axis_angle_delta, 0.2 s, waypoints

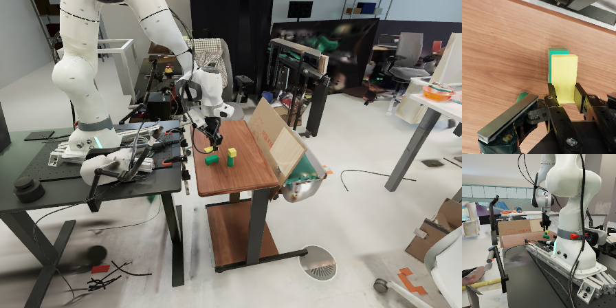R 494 -86 86, 0 0 -100, -35 94 0, 28. Camera 433 -955 668, 13 80 -58, 99 -15 1

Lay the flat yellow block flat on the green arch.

position: 0.0 0.0 -1.3; rotation: -0.44 0.76 0.48 0.5; gripper: 0.0
